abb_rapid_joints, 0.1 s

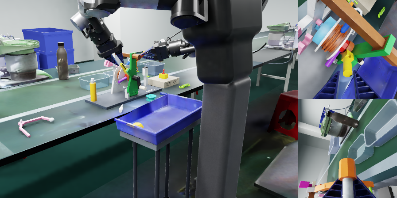R joints -34 -60 53 -104 50 16 89, 520 -121 187, 85 48 -21, 2 -42 -91, 14. L joints -80 71 -81 -83 -45 -56 -58, 421 136 198, 2 -64 -77, -73 -53 43, 25. Camera -569 1004 473, 64 -69 -33, -73 -68 1
T_ROB_R: MoveAbsJ [-33.7,-59.8,52.8,-103.7,50.4,16.2,88.7], vmax, fine, tool0;
T_ROB_R: g_MoveTo 14.0;
T_ROB_L: MoveAbsJ [-80.4,71.2,-81.0,-83.4,-45.5,-56.1,-57.6], vmax, fine, tool0;
T_ROB_L: g_MoveTo 25.2;

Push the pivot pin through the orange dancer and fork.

T_ROB_R: MoveAbsJ [-28.6,-58.7,52.4,-106.7,55.3,18.7,90.2], vmax, fine, tool0;
T_ROB_R: g_MoveTo 0.0;
T_ROB_L: g_MoveTo 25.5;
